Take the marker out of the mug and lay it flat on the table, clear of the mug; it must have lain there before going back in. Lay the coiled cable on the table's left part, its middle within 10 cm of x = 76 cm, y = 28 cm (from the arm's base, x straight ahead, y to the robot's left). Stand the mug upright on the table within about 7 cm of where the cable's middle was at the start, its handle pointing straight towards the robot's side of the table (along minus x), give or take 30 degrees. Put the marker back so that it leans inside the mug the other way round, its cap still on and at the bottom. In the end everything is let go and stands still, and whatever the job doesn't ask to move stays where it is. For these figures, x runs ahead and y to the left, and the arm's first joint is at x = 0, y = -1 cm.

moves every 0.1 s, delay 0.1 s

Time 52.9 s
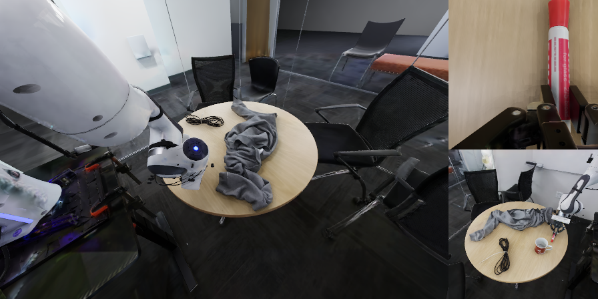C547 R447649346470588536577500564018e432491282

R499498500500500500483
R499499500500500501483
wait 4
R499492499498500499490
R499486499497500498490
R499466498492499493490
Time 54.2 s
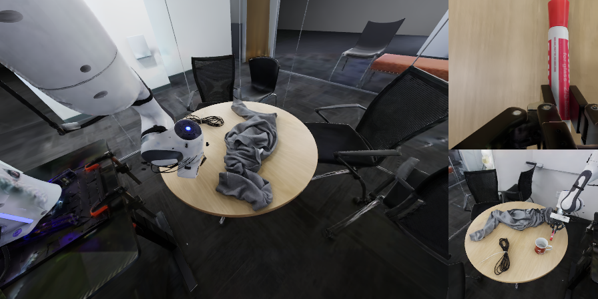C547 R448639349477593528577500564018e428478292

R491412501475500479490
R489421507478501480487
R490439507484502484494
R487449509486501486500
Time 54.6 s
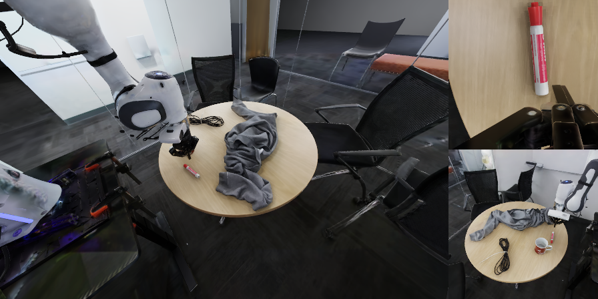C547 R448618353496600504576501565000e409456317

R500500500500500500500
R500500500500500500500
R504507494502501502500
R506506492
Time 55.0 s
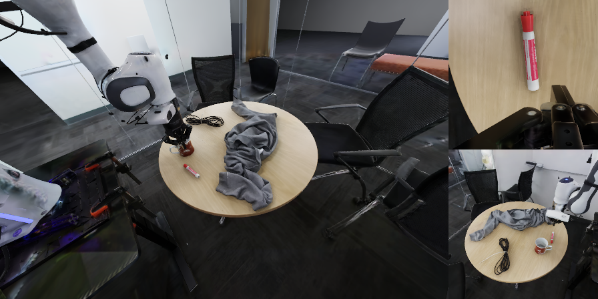C547 R445611357502600498576500565000e396449326

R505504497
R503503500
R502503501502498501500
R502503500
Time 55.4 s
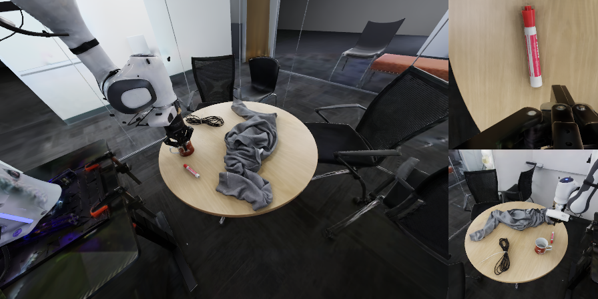C547 R446611356502600498577500563000e398450325

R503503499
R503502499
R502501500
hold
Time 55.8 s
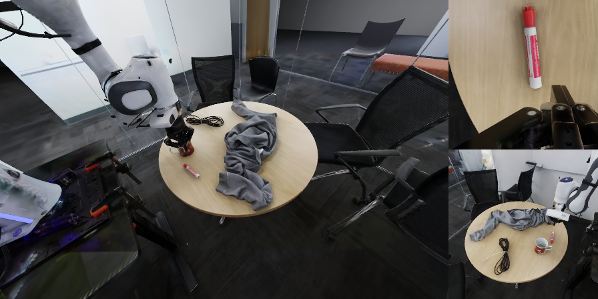C547 R446612356501600499577500564000e399450324

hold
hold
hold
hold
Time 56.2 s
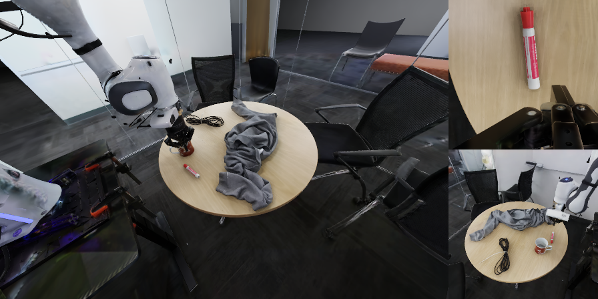C547 R446612356501600499576500565000e399450324

hold
R501502497501499501540
R503504495502499502540
R507509490507498506537
R512514485510497509528
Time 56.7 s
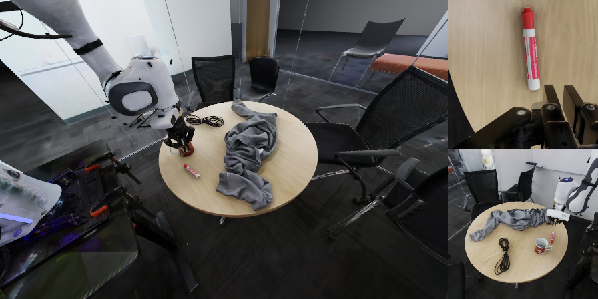C547 R446613355499600501576500565022e403451320

R518520480514495512519
R522524476516495515509
R520525477516494516500
R517524483515495516500
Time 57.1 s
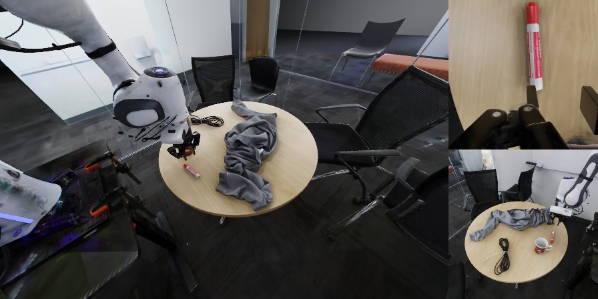C547 R451617349489598514573499568041e412455307

R513521490513495514500
R506514499509496510500
R504511502507497509500
R501509502505497509500
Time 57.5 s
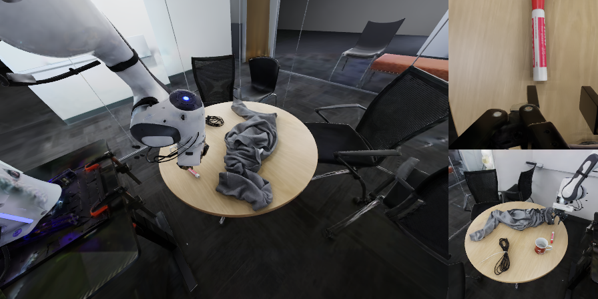C547 R456623343478594525571497571040e421464291

R501507500505497509500
R502506497505497508500
R502506495504497508500
R501505496503498506500
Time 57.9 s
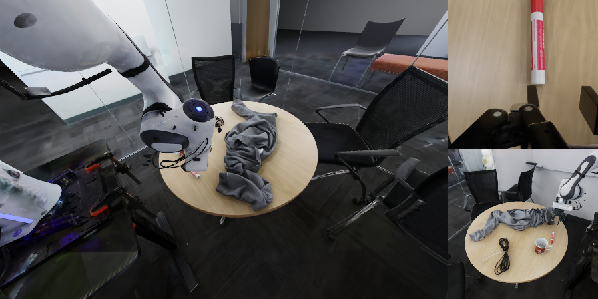C547 R457625343472591530569498572040e424468287

R500505496503498506500
R500505497503498507500
R498504497502498506500
R499502498502499505500
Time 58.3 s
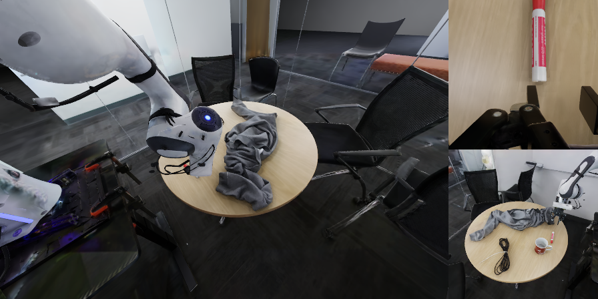C547 R458627342469589532568497573040e425471284

R497501499501499504500
R496500500500499504500
R495499499500499504500
R495499499499499504500
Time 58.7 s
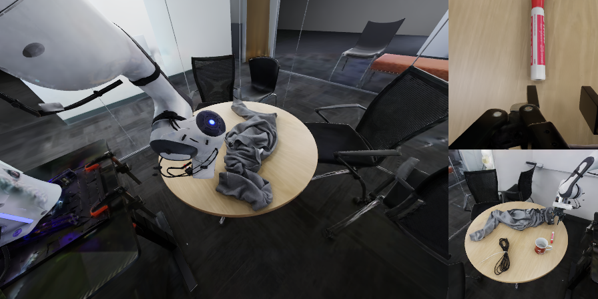C547 R459627341467588534568497573040e426473282

R496499499
R498500499
hold
hold
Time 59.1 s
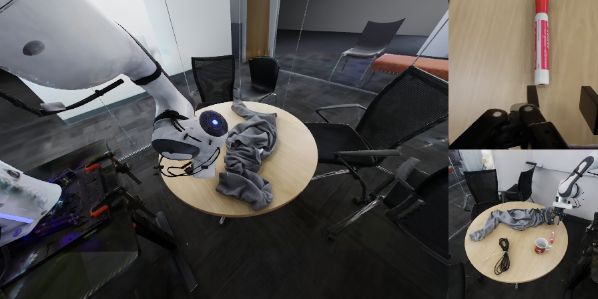C547 R458627341464587533567499574040e426473282

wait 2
R497506501
R495511503
R489523508498501499500
R484533512498501498500
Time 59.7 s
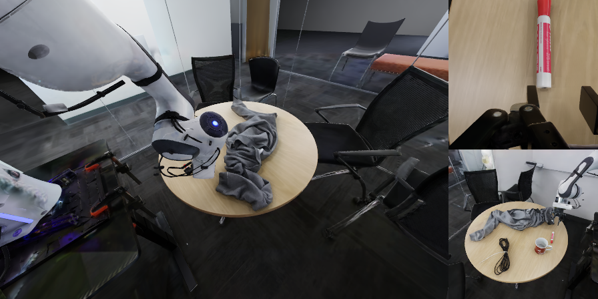C547 R456628342463587533567500574040e427474283

R487532512498502498500
R487534512498502497500
R489534512498502497500
R491535511498502497500
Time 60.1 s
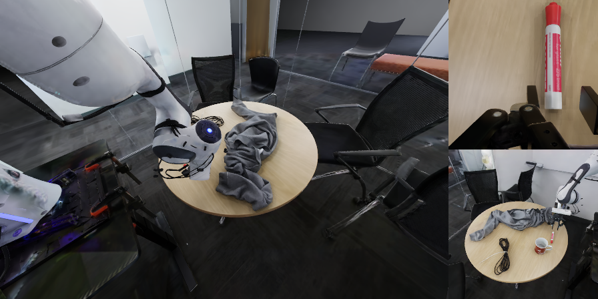C547 R451636345463587532567501575040e429480286

R492536512498502497500
R494532510499502497500
R497528509499502497500
R501519506499502497500
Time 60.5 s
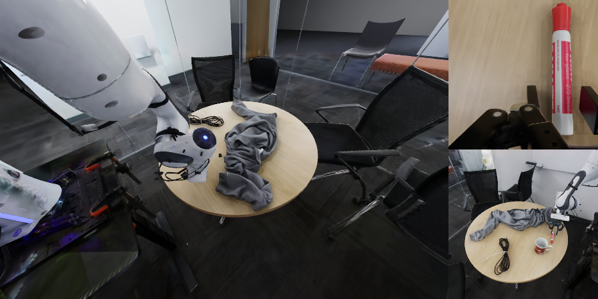C547 R446645349463587532567502574040e431486289

R504511503499502497500
R505505501499501497500
R505502500499501497500
R504501500499501497500
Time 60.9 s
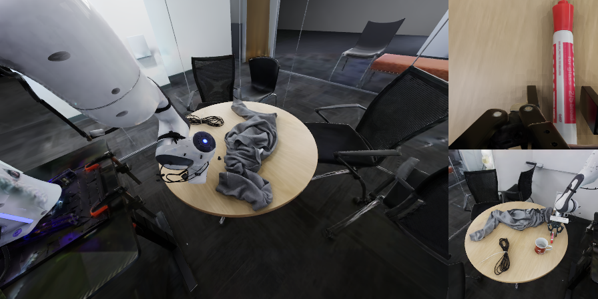C547 R446649350463587532567501574040e432490291

R503501500
R502501500
hold
R499501499499500500460
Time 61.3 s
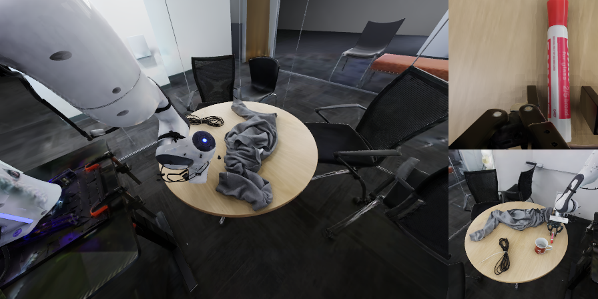C547 R447649350465588532568500574040e432490291

R498500499500500500460
R498500498500500500463
R497500498500500500473
R497500497500500501482
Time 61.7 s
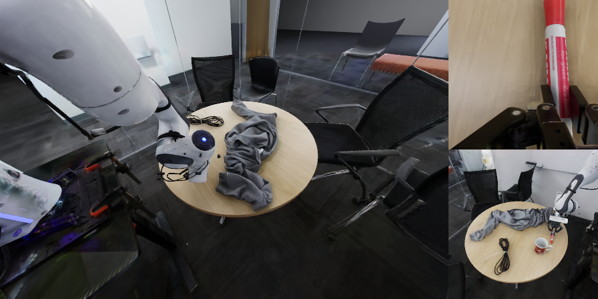C547 R448649350466589531568500573018e432490292

R497500497500500501483
R497500497500500501483
R497500497
R497500497
R497500497
R497500497
R497494497498500499490
R497487497497500497490
R497468497493500493490
R499450498488499488490
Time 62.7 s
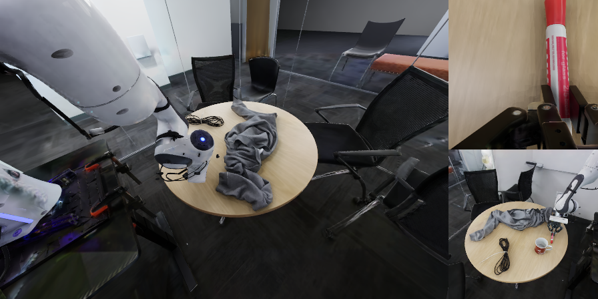C547 R447649350468590531569500572018e431486294

R500430501484498484490
R499416504481498481490
R498430503485498485490
R495430506485498484490
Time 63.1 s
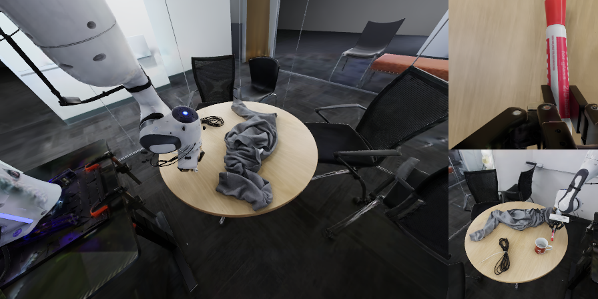C547 R448636351480596518569501573018e424473305

R494432506485499483490
R494436510484500482490
R493449512488500486490
R490452519489499486490
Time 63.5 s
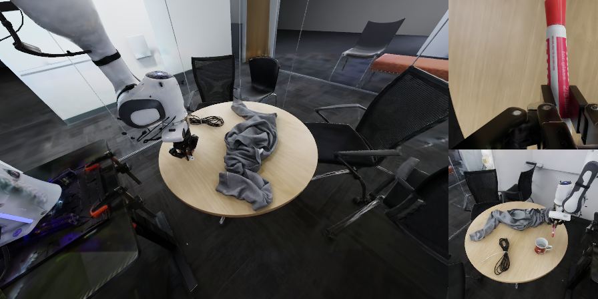C547 R448619353496600502568501573018e407456322

R491465512492499491490
R491470516490499490490
R491477514492499492490
R488474524488499489490
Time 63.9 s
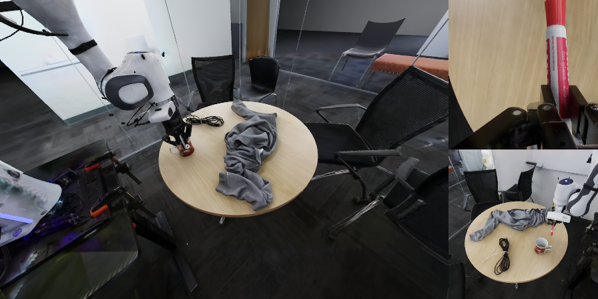C547 R446609359511599492568499573018e388449334

R484479533487499489490
R482483541486500488490
R483488547486499488490
R492494536489499491490
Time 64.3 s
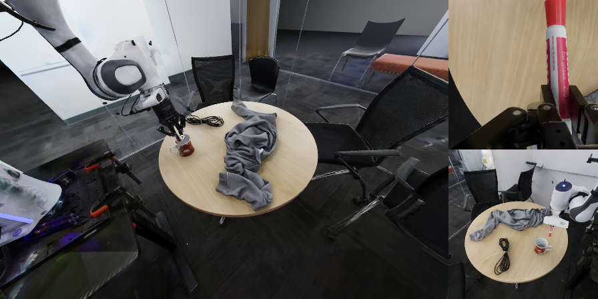C547 R440604367520596483568499573018e374448341

R499500531489499491490
R504503524490499492490
R505503523490499492490
R503503523491499493490
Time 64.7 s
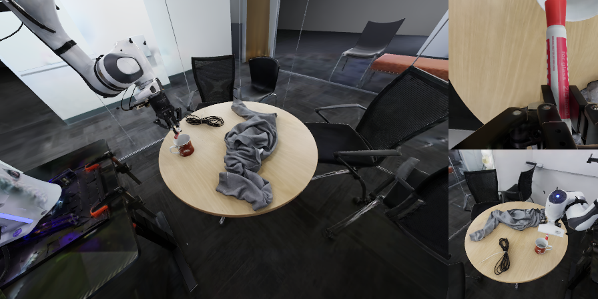C547 R437603377528593475568499573018e363452348

R502502521492499494490
R502501519493499495490
R503500513494499497490
R503500511494499497490
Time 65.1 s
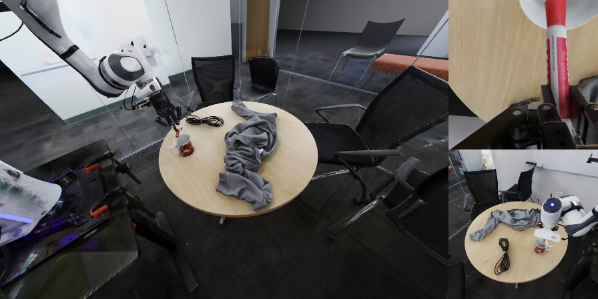C547 R436604382533590471569498573018e359456352

R502501511494499498490
R501501512494499498490
R500502513494498497490
R500502512495498498490
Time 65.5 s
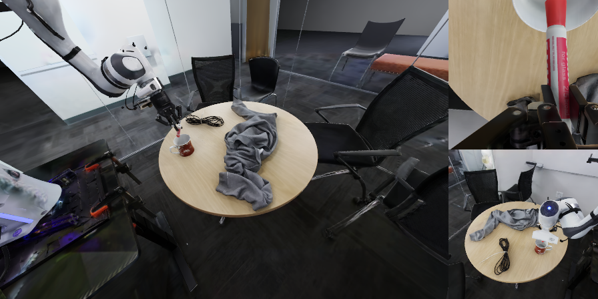C547 R436604384535588469569499573018e357458354

R500502509496498498490
R501501506496499499490
R502500504496499500490
R502499504496499500490
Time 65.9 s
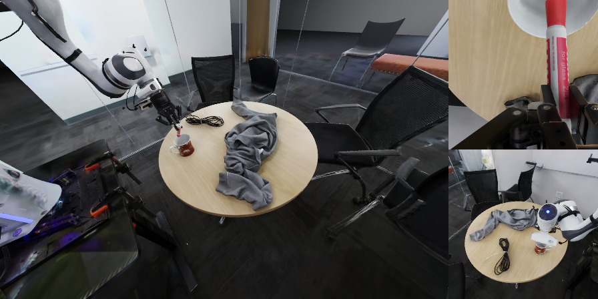C547 R435605385537587468568498573018e356459355

R502499504497499500490
R501499504
R500500503
R499501501
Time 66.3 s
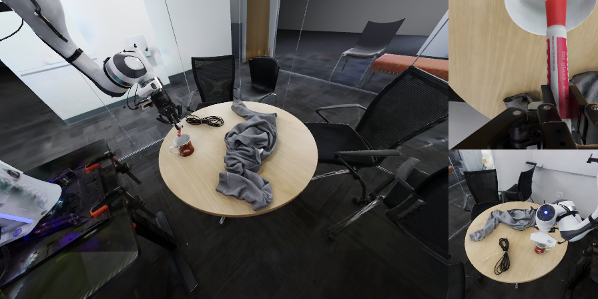C547 R436604386537586466568499573018e356460356

R498502501
R498502500
R498501500
hold
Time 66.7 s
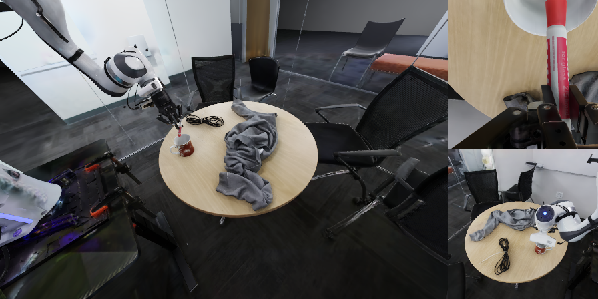C547 R436605386537586466568500573018e356460356

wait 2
R499506500
R499512501
R497524502
R498534504
R498542505
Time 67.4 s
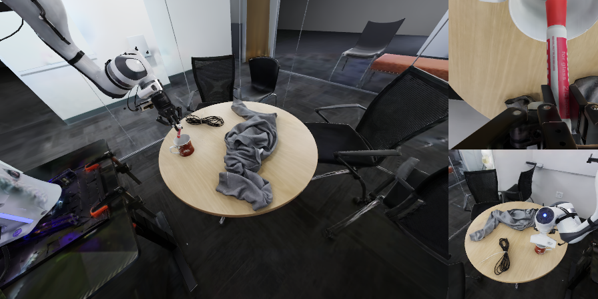C547 R435607386537586465567502574018e356462357

R499545507
R500538507503501499490
R501533507503502499490
R501527508504502499490
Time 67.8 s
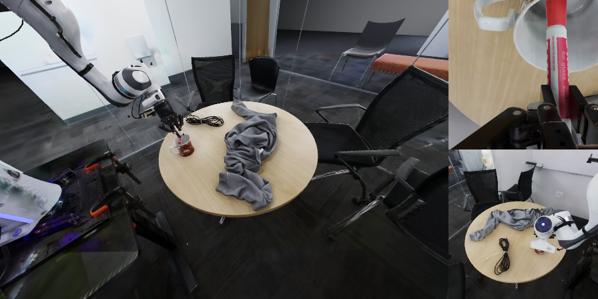C547 R433618386537586464566504575018e357469362

R501524508504502499490
R501521507504502499490
R501516506504502499490
R501515506504502499490
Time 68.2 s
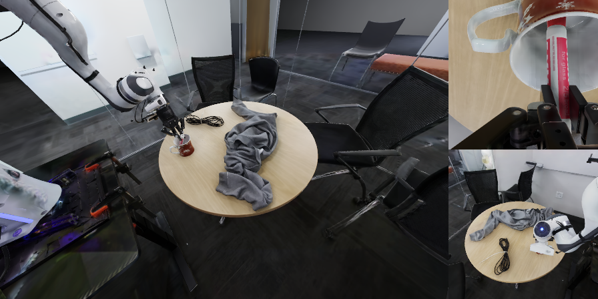C547 R433623387537586463566504575018e357474364

R501514505504502499490
R501513505504503499490
R501514504504503499490
R501515504504502499490
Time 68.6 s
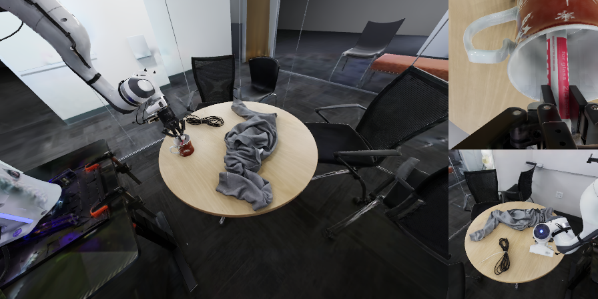C547 R433626387537585463566503575018e357476365

R501513504504502500490
R501511504504502500490
R501508504504502500490
R501506504504502499490
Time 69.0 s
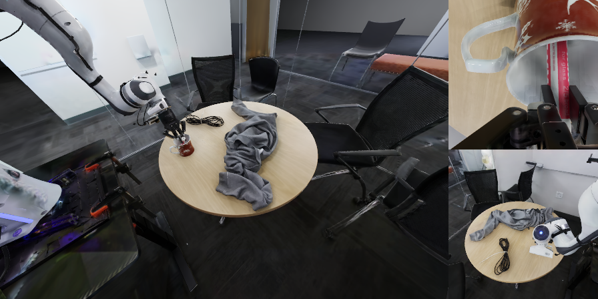C547 R433628387537585463566504575018e358478366

R501505504504502499490
R501505503504502499490
R500505502503502499490
R500503500
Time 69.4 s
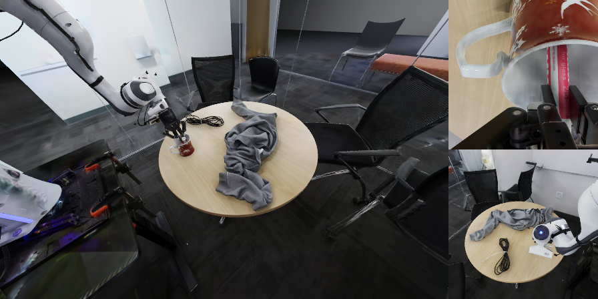C547 R433629388537586465567502574018e358479366

hold
hold
hold
R500499500500500500516
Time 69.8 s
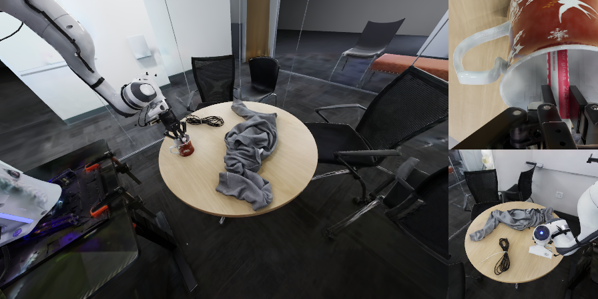C547 R433630388537586466568500574018e358479366

R500499500500500500516
R500499500500500500516
R500499500500500500508
hold
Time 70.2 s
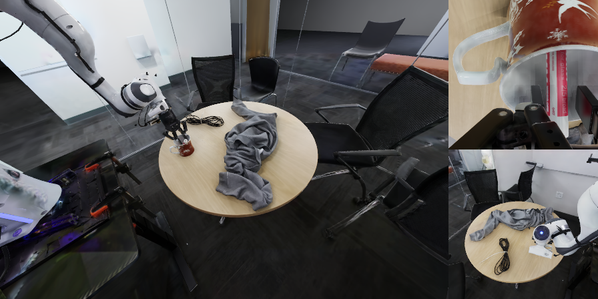C547 R433630388537586466568500573034e358479366

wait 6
R498492502
R496486504
R491472507501500501500
R487459509
R485448506504500506540
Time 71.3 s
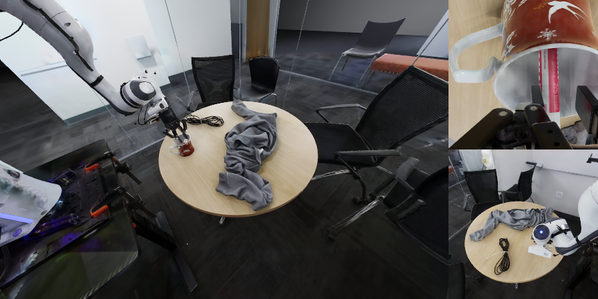C547 R433627391537587468568498574034e357477365

R484441501506500511540
R485439495509500516540
R487438491511500519540
R488450490510499518534
